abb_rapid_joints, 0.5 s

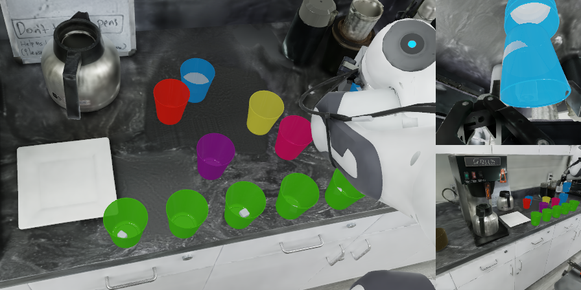R joints -20 16 -10 -112 -23 161 31, 641 -369 215, 42 -42 -81, 67 74 -4, 74. Camera 178 164 854, 49 -26 -83, -24 -96 15
MoveAbsJ [-19.8,15.7,-10.3,-112.1,-22.8,161.5,30.5], vmax, fine, tool0;
g_MoveTo 73.6;

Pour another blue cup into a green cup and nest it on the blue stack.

MoveAbsJ [-16.4,21.1,-15.3,-114.7,-27.4,171.2,39.7], vmax, fine, tool0;
g_MoveTo 34.4;
